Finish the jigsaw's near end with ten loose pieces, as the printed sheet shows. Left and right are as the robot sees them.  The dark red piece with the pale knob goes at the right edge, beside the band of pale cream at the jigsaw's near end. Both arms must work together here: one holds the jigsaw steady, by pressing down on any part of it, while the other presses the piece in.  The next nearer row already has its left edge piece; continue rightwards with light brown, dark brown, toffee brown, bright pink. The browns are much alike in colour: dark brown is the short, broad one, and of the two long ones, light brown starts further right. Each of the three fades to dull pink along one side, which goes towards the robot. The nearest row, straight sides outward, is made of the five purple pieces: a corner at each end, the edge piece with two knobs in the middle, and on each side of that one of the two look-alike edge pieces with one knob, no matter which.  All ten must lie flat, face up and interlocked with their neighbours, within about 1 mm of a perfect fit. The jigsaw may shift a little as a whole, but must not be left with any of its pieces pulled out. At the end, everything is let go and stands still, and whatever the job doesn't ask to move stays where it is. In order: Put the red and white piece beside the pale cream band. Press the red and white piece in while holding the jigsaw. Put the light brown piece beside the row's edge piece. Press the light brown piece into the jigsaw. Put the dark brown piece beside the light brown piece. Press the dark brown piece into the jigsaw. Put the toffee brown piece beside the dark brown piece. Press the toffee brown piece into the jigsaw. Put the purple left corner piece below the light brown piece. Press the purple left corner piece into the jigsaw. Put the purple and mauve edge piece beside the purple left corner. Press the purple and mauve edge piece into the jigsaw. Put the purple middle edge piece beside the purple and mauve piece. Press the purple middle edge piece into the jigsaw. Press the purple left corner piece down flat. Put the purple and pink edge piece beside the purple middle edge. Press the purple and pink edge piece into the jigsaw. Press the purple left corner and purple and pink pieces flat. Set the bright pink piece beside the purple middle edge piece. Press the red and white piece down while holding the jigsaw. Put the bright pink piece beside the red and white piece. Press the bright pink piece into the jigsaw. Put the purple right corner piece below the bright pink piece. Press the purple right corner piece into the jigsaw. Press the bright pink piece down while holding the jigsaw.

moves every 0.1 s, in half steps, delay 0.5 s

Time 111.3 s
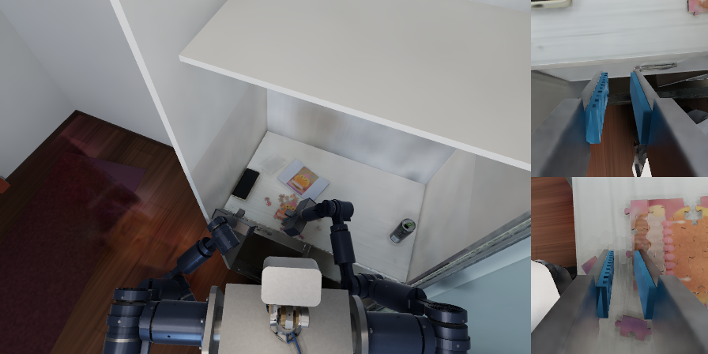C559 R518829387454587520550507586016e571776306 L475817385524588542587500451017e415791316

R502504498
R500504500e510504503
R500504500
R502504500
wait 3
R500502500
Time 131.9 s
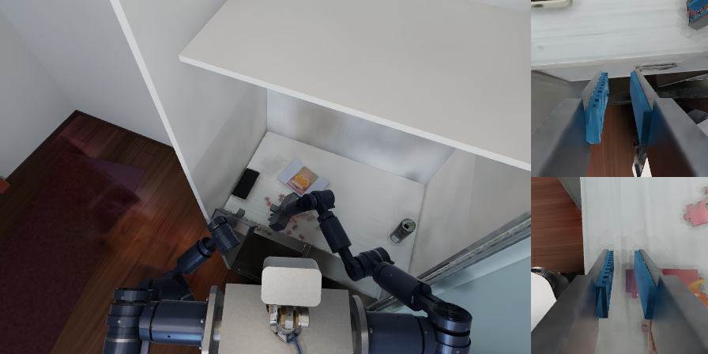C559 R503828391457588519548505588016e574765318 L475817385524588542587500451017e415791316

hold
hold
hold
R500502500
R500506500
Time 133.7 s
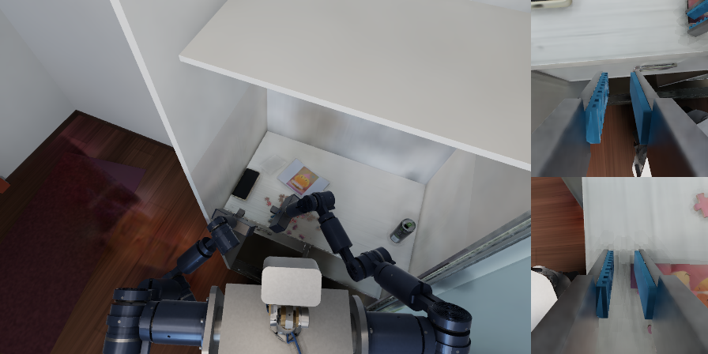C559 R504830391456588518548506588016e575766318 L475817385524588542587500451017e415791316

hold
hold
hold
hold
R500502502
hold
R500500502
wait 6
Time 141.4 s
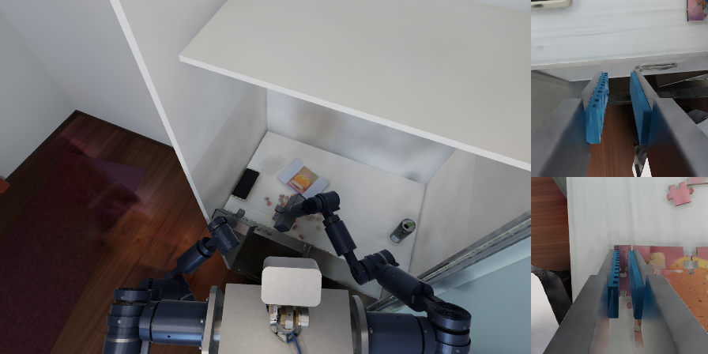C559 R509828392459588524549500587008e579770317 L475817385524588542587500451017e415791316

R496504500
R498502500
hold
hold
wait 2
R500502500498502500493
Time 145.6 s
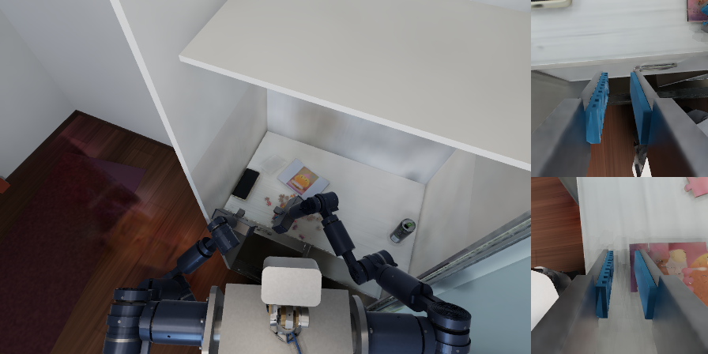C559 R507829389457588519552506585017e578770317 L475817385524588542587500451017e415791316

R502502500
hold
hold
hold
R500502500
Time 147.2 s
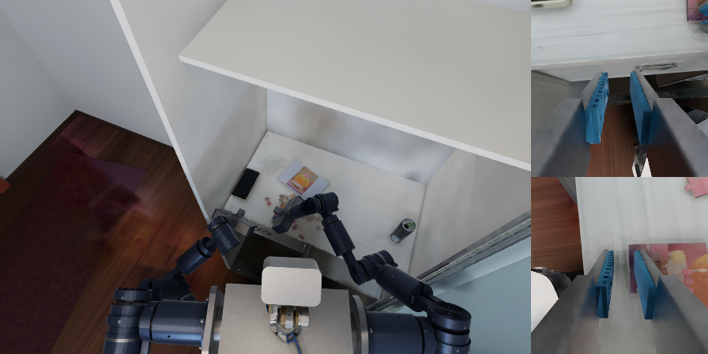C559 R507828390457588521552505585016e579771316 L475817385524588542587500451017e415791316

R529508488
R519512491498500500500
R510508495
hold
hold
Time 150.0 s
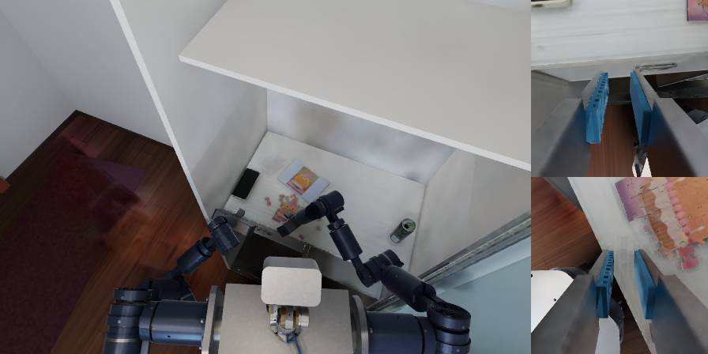C559 R519824380471594518578513561016e584773316 L475817385524588542587500451017e415791316

R506502500497540490500e483474511
R508502501499542490500e483474511
R512500503501542490500e483474509
R516500505505540488500e483474509
R518496507507540490500e484474507
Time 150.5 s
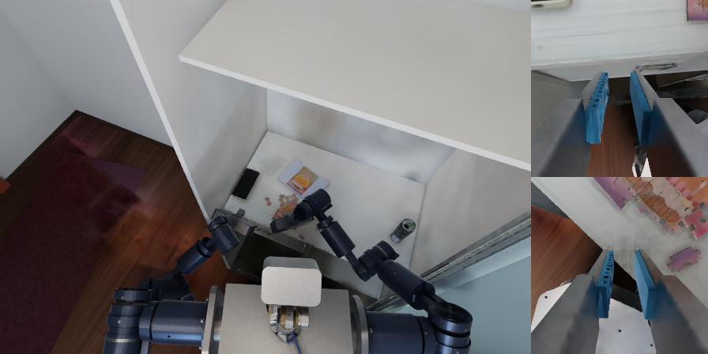C559 R518826378485597518595510528016e580767319 L475817385524588542587500451017e415791316

R519494511509540491500e484476507
R521494513509538491500e484474505
R523490513511536491500e484476505
R523488513513534491500e486478505
R521488515514532493500e488480503
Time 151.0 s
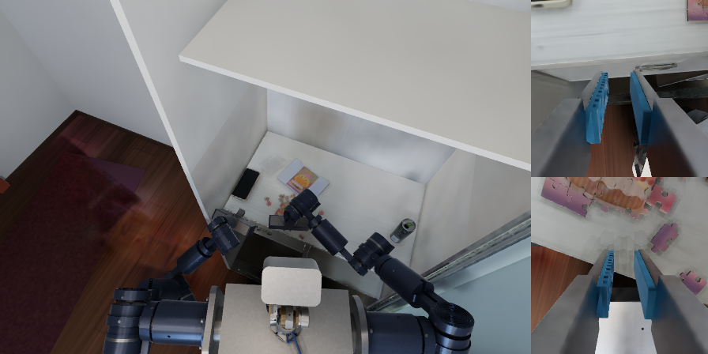C559 R522827379502598522599500488016e575760322 L475817385524588542587500451017e415791316

R521488515514530495500e490482503
R521488513514526495500e492484503
R519488513512522495500e492486503
R515490511512518497500e492488501
R511492509510516497500e496492500
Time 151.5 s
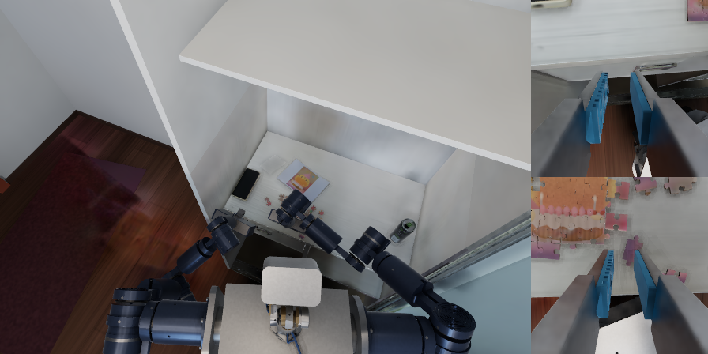C559 R528825382519594528589496454016e572754323 L475817385524588542587500451017e415791316

R508494507506510498500e494492500
R504494504504506500500e500496502
Re502500502
hold
hold
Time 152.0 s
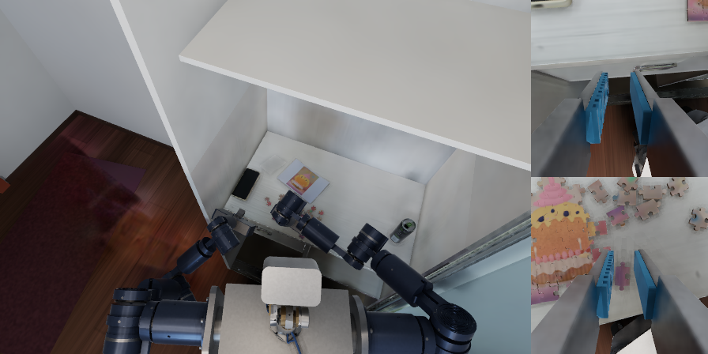C559 R533822385530590533576498435016e569750324 L475817385524588542587500451017e415791316

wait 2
R504514504500498500500
R506530508498496500500
R504528504
R502522500
R498516500
R498510498
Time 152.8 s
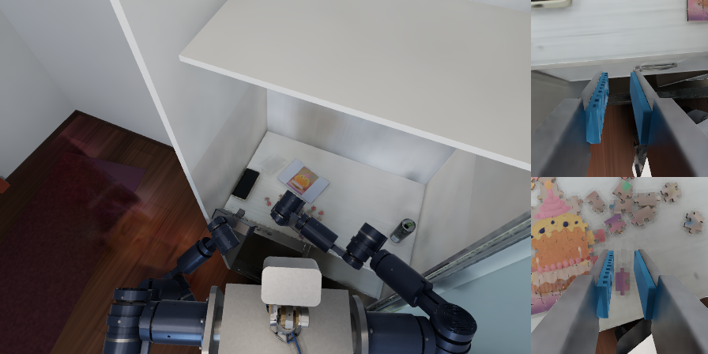C559 R534822386531589534574500433016e569749324 L475817385524588542587500451017e415791316

hold
hold
hold
hold
R496508498502502500500
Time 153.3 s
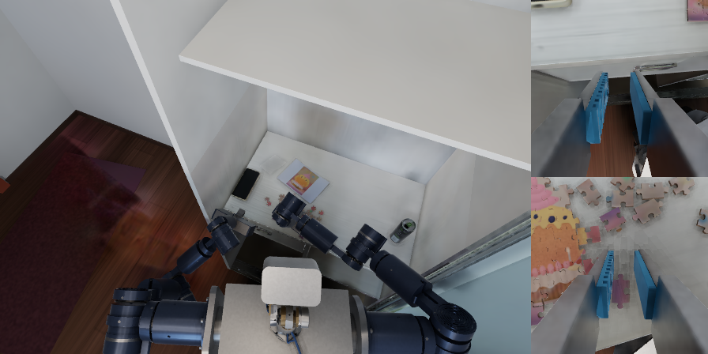C559 R535828386531589534575499434016e568750323 L475817385524588542587500451017e415791316

R492516497504502500500
R494512496
R496506496502500498500
hold
hold
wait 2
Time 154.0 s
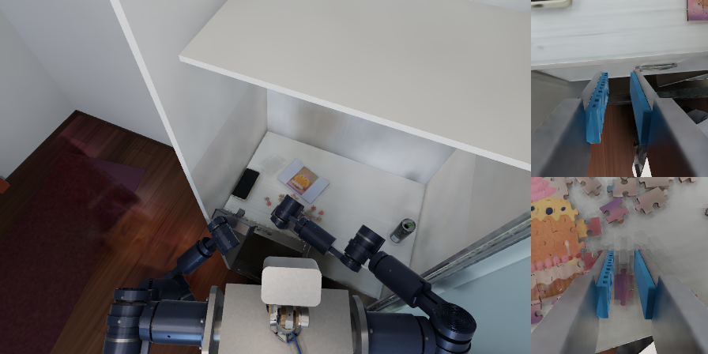C559 R534830386531588535574500433016e567751322 L475817385524588542587500451017e415791316

hold
hold
hold
R500502500
R500504500
R500504500
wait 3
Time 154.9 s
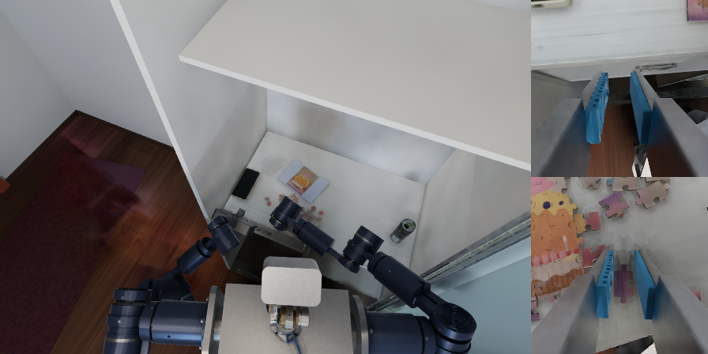C559 R534831385532588535574500433016e566750321 L475817385524588542587500451017e415791316

hold
hold
hold
R500498500
R500496498
R500498498
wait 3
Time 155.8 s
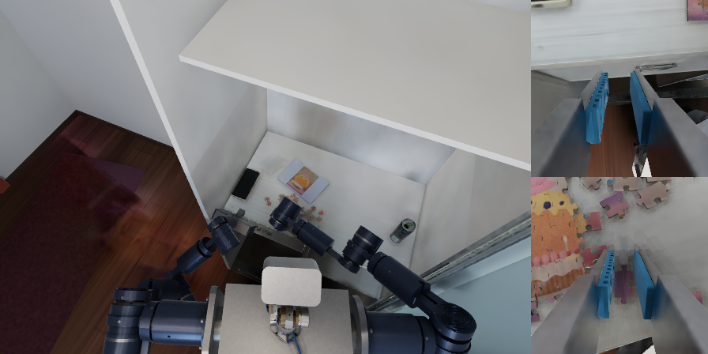C559 R533831385532588536574500433015e566750321 L475817385524588542587500451017e415791316

hold
hold
R500502500
hold
R500502500
R500504498
R498504498
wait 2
R502500500
hold
R500500500
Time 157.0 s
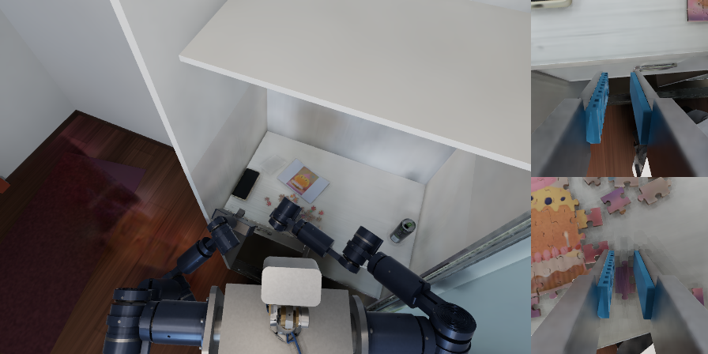C559 R533831385532588536574500433015e566751321 L475817385524588542587500451017e415791316

hold
hold
hold
hold
hold
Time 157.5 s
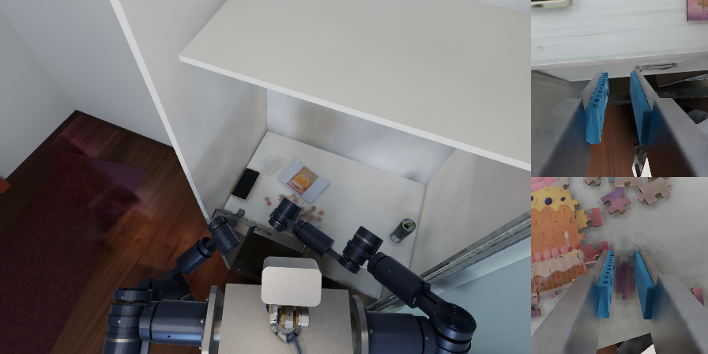C559 R533831385532588536574500433015e566751321 L475817385524588542587500451017e415791316

hold
hold
R500500500500500500484
R500500500500500500484
R502500500500500500493
R502500500500500500493
R500502500500500500493
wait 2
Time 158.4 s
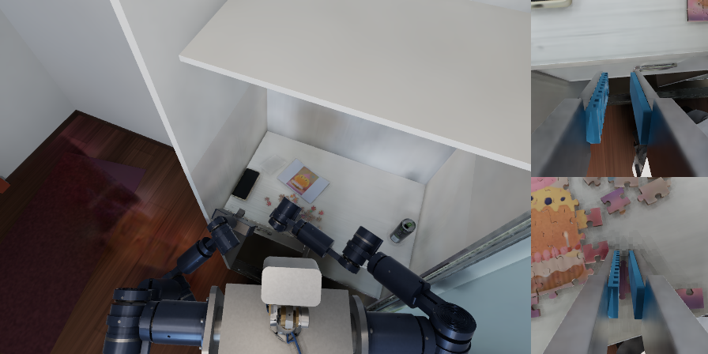C559 R533831385532588536574500433008e566751321 L475817385524588542587500451017e415791316

hold
hold
R498492506
R497486512504500500493
R500468502502500500493
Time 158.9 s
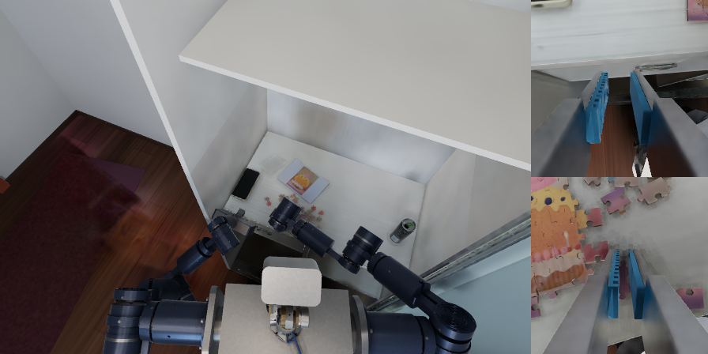C559 R533831385532588536575500433008e566751321 L475817385524588542587500451017e415791316

R503452490
R501472492
R500494498
hold
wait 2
R500500500498498500493e500498502
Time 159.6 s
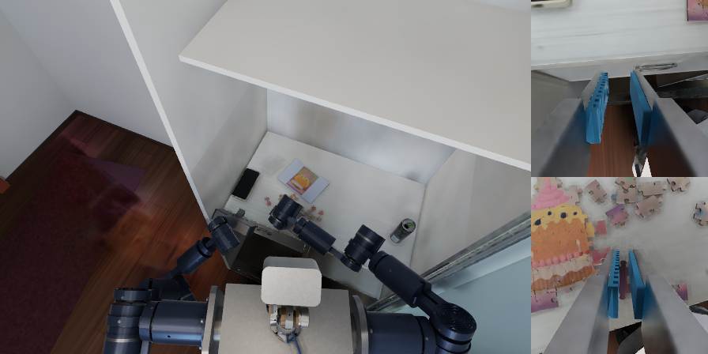C559 R533824385532588536574501433008e567750322 L475817385524588542587500451017e415791316

R496502498496496500493e500500500
R492504495494492500493e500504498
R486504493492488503493e502506500
R481506491492484503493e502506498
R477506489490480503493e502508498
R475508488488478503493e500508496
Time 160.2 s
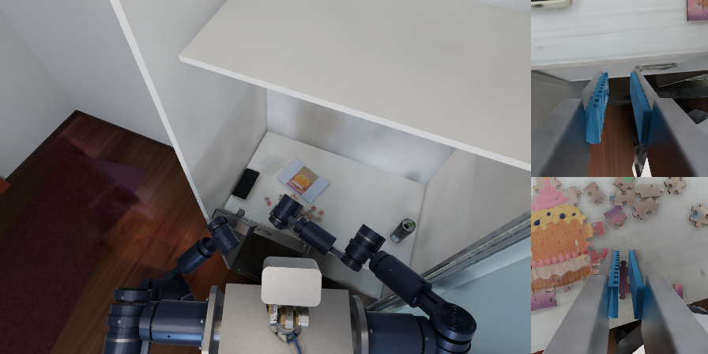C559 R533824385532588536575500434008e568750322 L475817385524588542587500451017e415791316

R473508488488476505493e502510496
R471506488488472505493e504512496
R471506488486470505493e502512494
R467506488486468507493e500514494
R467504488488466507493e504516494
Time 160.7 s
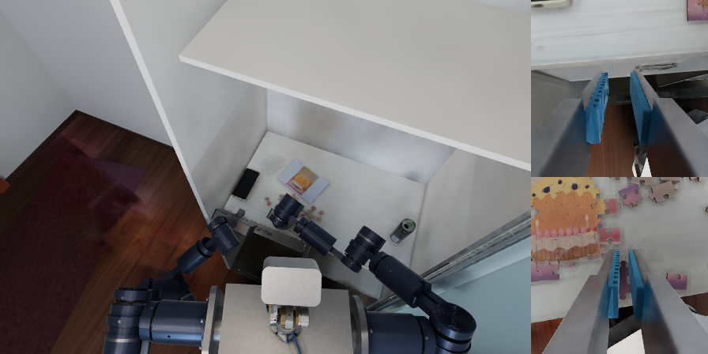C559 R529825383526591533583497444008e568752322 L475817385524588542587500451017e415791316

R467502490491466509493e504516494
R469500492493464508493e506518494
R472500494493462508493e503516492
R472498496495462510493e501516492
R474496498497462510493e503518492
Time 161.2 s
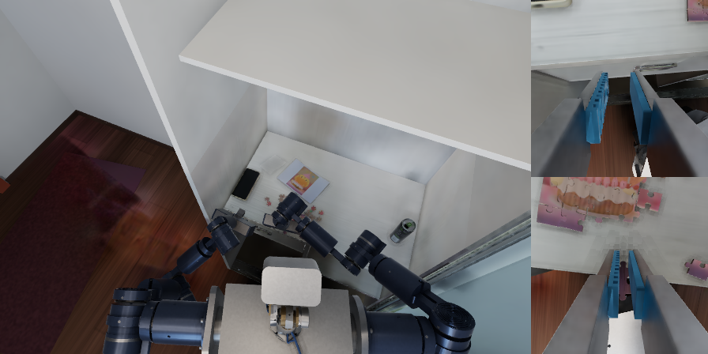C559 R519827379512596527596496473008e568755320 L475817385524588542587500451017e415791316

R478496501499462510493e501514492
R480496503501464510493e501516492
R484496505503464510493e501514492
R487494509503464510493e501514492
R491496511504468508493e501512492
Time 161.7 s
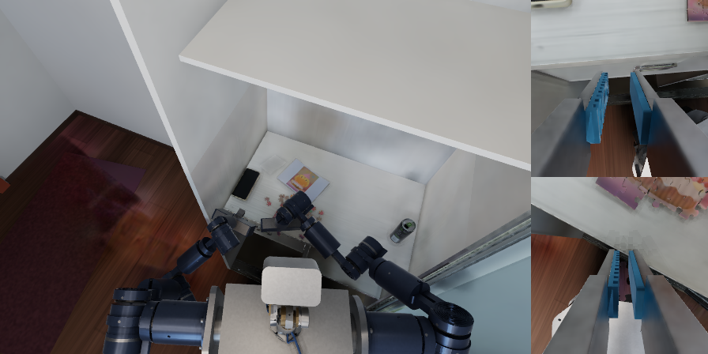C559 R511826377495598521599503510008e569760318 L475817385524588542587500451017e415791316

R495496512508468507493e503516492
R499496514508468507493e503516490
R503496516508472507493e503514492
R505496518510474507493e505514492
R509498517510476505493e503514492
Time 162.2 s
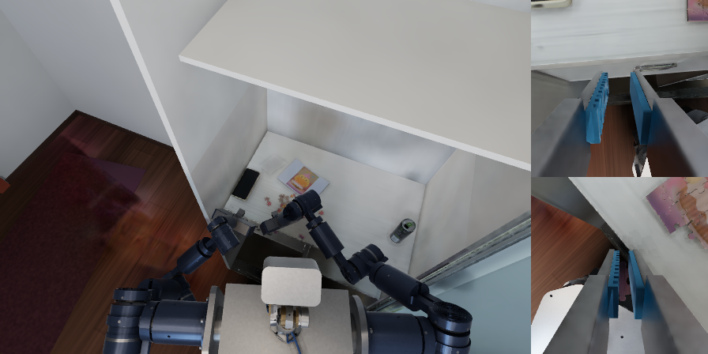C559 R506825379479596518589512544008e569764316 L475817385524588542587500451017e415791316

R511498515512476503493e503512492
R511498515512478503493e503512492
R513500515510482503493e502510494
R513502515510484501493e502508494
R513502513510486501493e502508496
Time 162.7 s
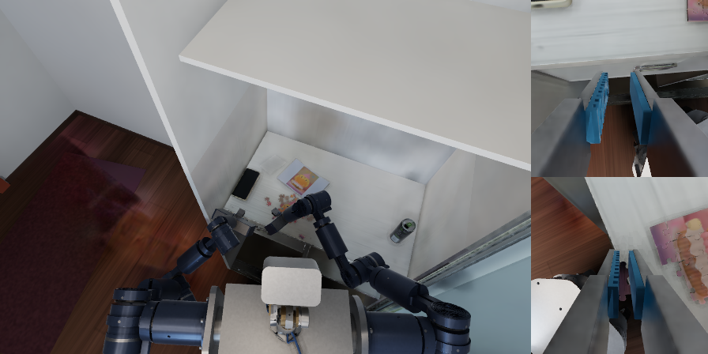C559 R506823383467592519572512569008e570768313 L475817385524588542587500451017e415791316

R513502511508488501493e504508496
R511502509506488500493e502504498
R508500507506492500493e500504498
R506500506504494502493e502504496
R504500504e500502500
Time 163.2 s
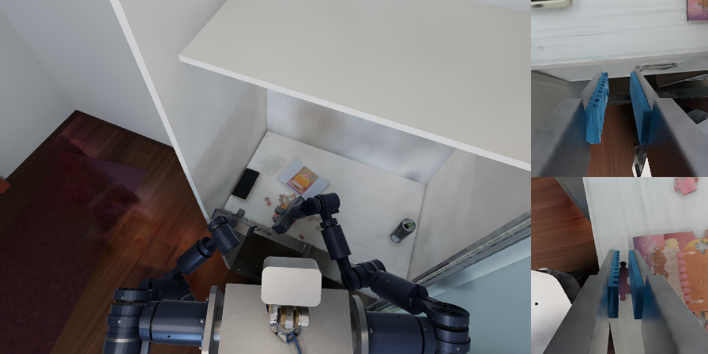C559 R509823387461589522557505582008e571771311 L475817385524588542587500451017e415791316

Re500500500
hold
hold
hold
hold
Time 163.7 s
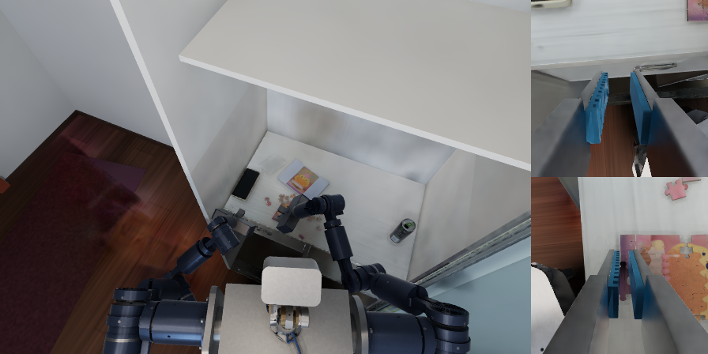C559 R512824389458588523550501586008e571773310 L475817385524588542587500451017e415791316

R500504500500506502493
R498510500498514504493
R498516500498508502493
R500516500500498498493e518506505
R500512498e523506509
R502508502502498500493
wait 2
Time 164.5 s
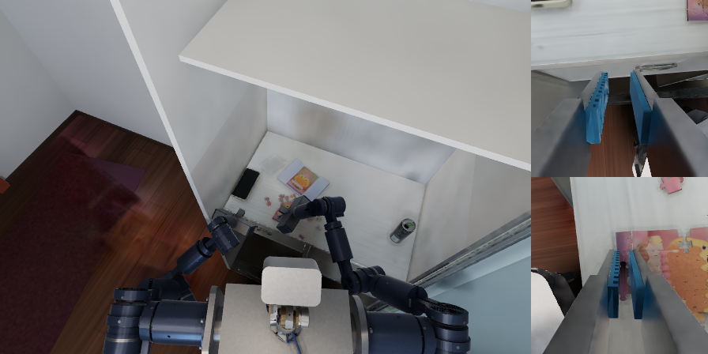C559 R512825390458587525555503584008e571774309 L475817385524588542587500451017e415791316

hold
hold
R504506500500496498493
R508512499500494496493
R508510499
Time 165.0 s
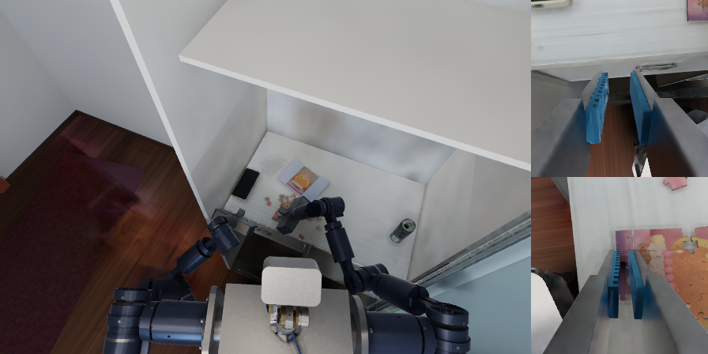C559 R512827390458587525554502584008e574774310 L475817385524588542587500451017e415791316

R504504500500496500493
hold
R502502500
Re512500507
Re512500507
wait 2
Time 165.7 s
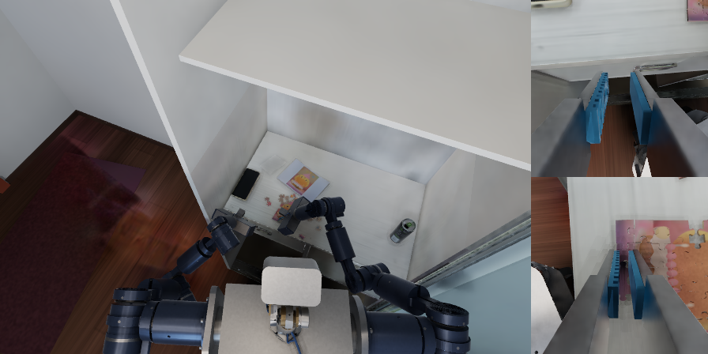C559 R513829389458588523550501586008e575775310 L475817385524588542587500451017e415791316

hold
hold
hold
hold
R498498502500502500493
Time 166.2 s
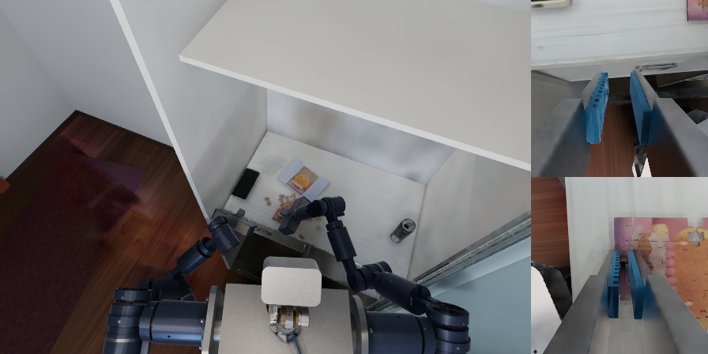C559 R514830390459588523550501587008e577775311 L475817385524588542587500451017e415791316

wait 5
R500502500
hold
hold
hold
hold
R500498500500502500514
R500498500500502500509
hold
hold
hold
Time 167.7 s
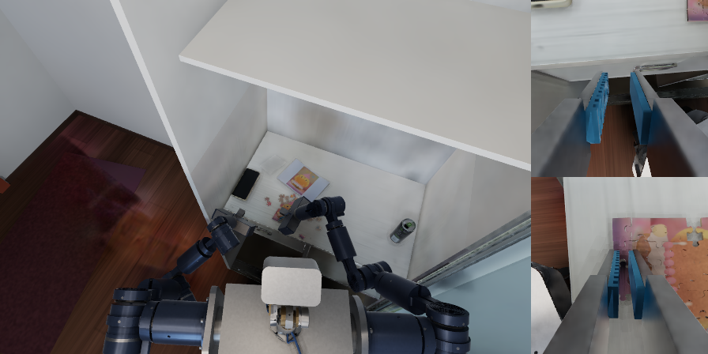C559 R514830390459588523551501586008e577775311 L475817385524588542587500451017e415791316

hold
R493494488494500502500
R485490477490500505500
R491498485494500502500
R500506496
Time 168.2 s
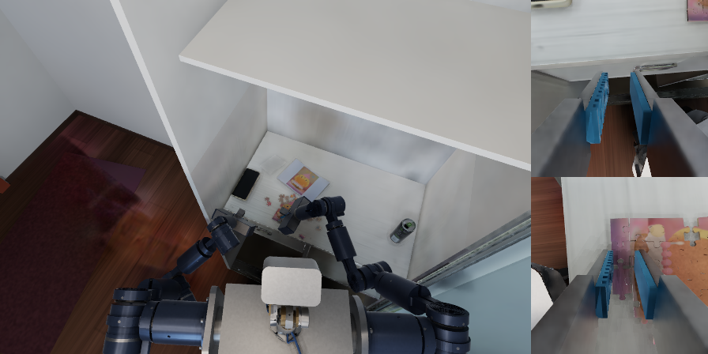C559 R514830390459588524552501586017e577775311 L475817385524588542587500451017e415791316

hold
hold
hold
hold
R500500500
R500504498
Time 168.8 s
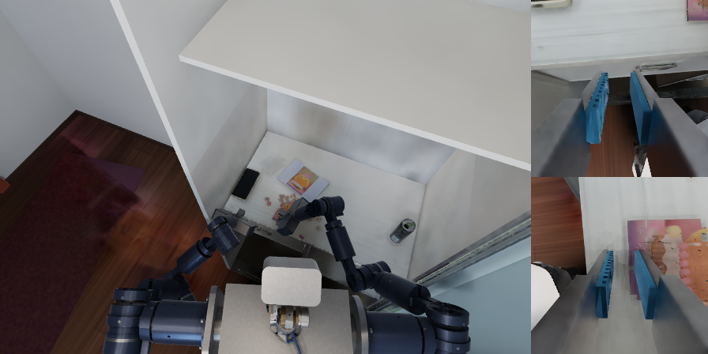C559 R512829387457588520551505586017e576774311 L475817385524588542587500451017e415791316

R502508498
R502506498
R500504498
R500504500
hold
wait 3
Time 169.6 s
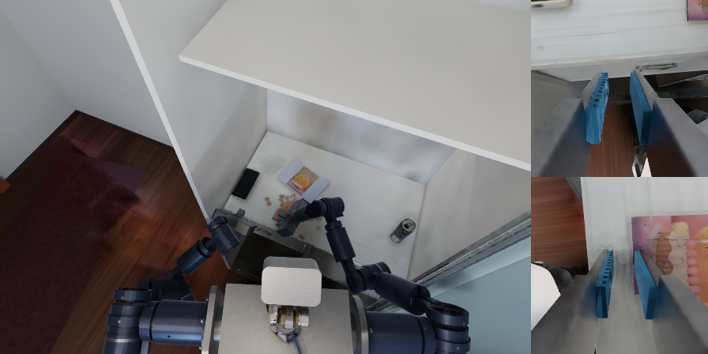C559 R512830386457588520551506586017e576775310 L475817385524588542587500451017e415791316

hold
hold
hold
hold
R500502500
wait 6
R498500500
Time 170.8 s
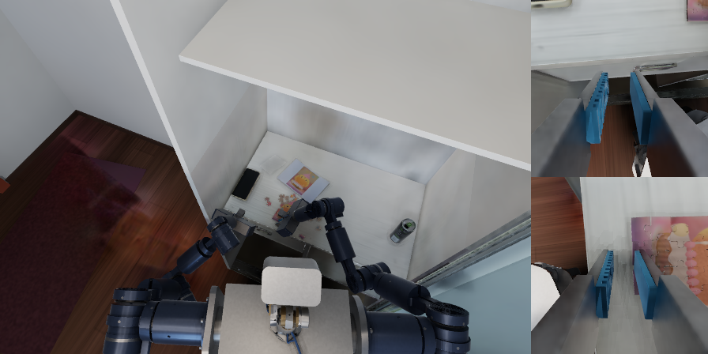C559 R511830387457588520551506586017e576775310 L475817385524588542587500451017e415791316

R496500502
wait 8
R500494504502500500500
R497488508
R498474500
R503458492
R502474496
R500496500e506496508
Re506498508
hold
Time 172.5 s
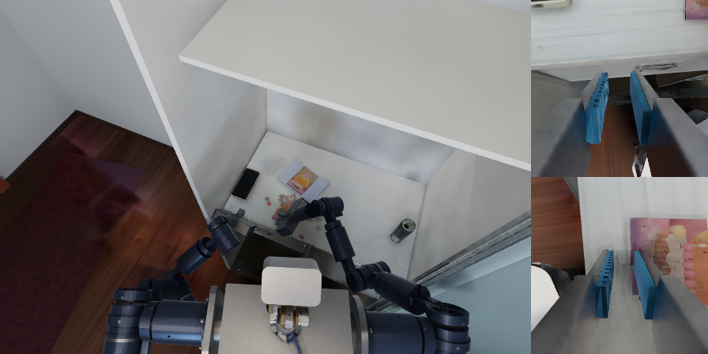C559 R511829387457588520551505586016e576774311 L475817385524588542587500451017e415791316

hold
R504496498e496500498
R516492493502496502500e491510483
R535492488504494502500e484520467
R557498480504498500500e481526455
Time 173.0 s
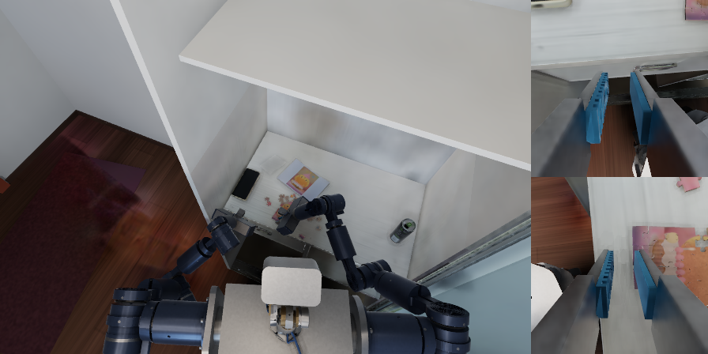C559 R511824386457588520551505586016e576774311 L475817385524588542587500451017e415791316

R569502476504500498500e481526451
R567508476502502496500e485520457
R547508481e490512473
R517504491e497504488
hold
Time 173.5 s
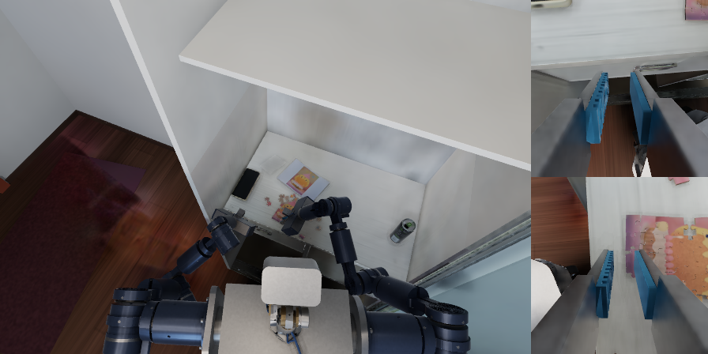C559 R518823385456587522549503587016e574777307 L475817385524588542587500451017e415791316

hold
hold
hold
R498510500
R498520500
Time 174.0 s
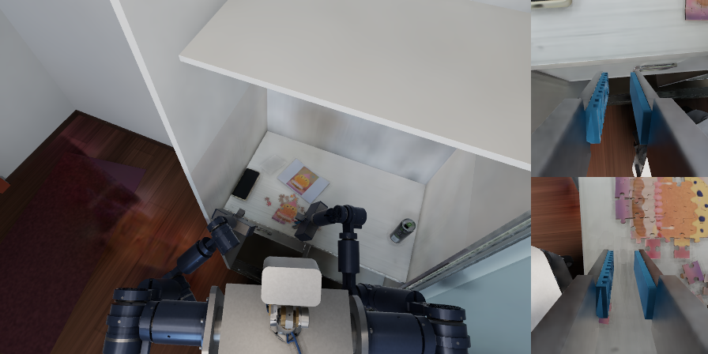C559 R529824381458588523550501587016e571781299 L475817385524588542587500451017e415791316

R500518500
R500512500e522512503
R500506500e522510503
hold
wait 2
R479490509502500498500
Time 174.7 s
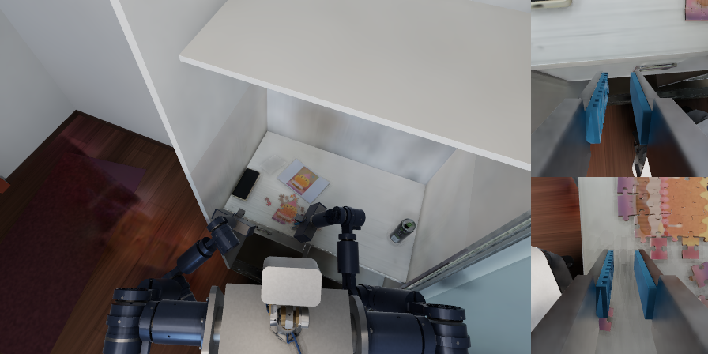C559 R529827381458588523550502587016e571781299 L475817385524588542587500451017e415791316

R457482519
R428488531500502500500
R406494540
R414498534500502500500e489454547
R431500524498502500500e501460546
R455506519496502502500
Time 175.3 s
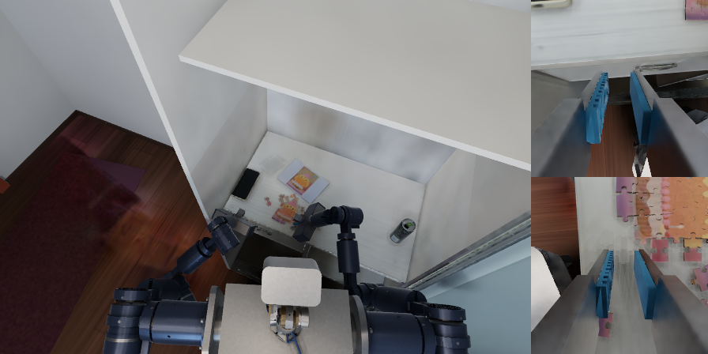C559 R526827382459588523550501587016e573780300 L475817385524588542587500451017e415791316

R471516512492504504500
R486512505494500504500
R498504502e519500515
Re519504511
hold
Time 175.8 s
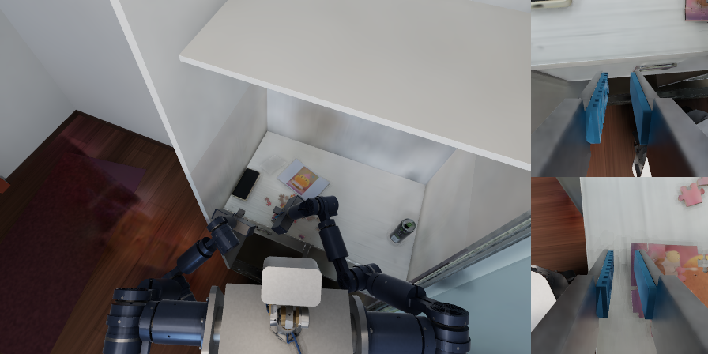C559 R506827390459589523552502586016e568770310 L475817385524588542587500451017e415791316

hold
hold
R500502504
R498504506
R500504506
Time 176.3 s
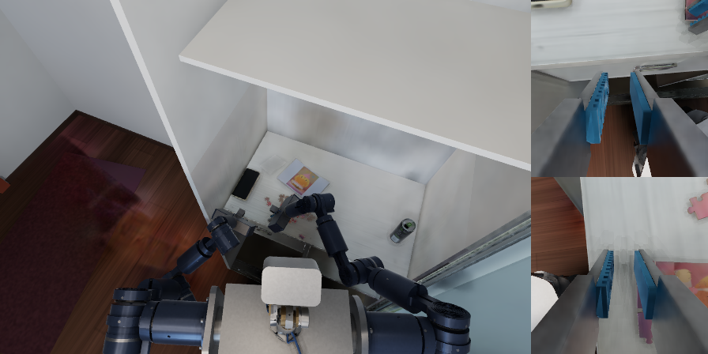C559 R503828391457588520552506585016e569766314 L475817385524588542587500451017e415791316

R500502506
R500502504
Re517500511
Re517502509
hold
hold
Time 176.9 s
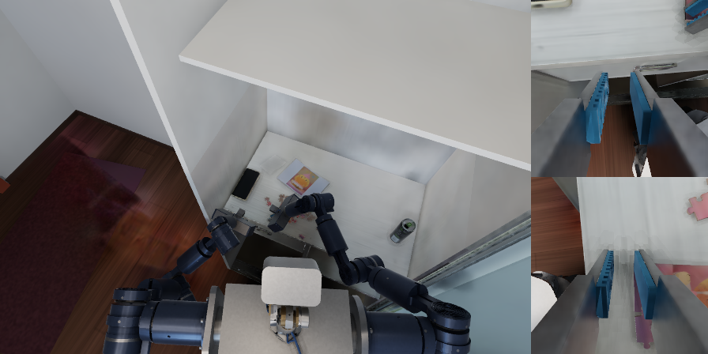C559 R503829392457588520552506585016e569766315 L475817385524588542587500451017e415791316

hold
hold
hold
hold
R500502500
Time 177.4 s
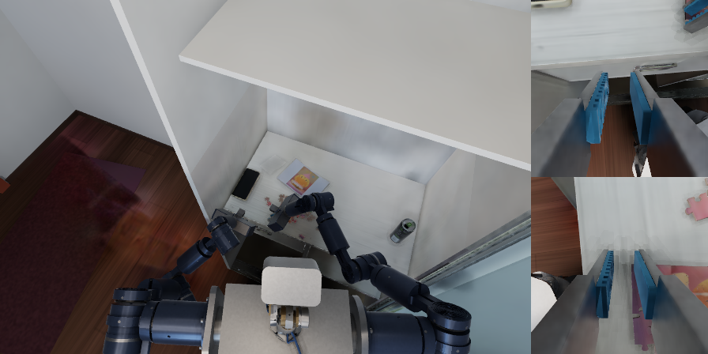C559 R503829392457588520552506585016e571765316 L475817385524588542587500451017e415791316

R500504500
hold
R500504500
R500504500
R502504498
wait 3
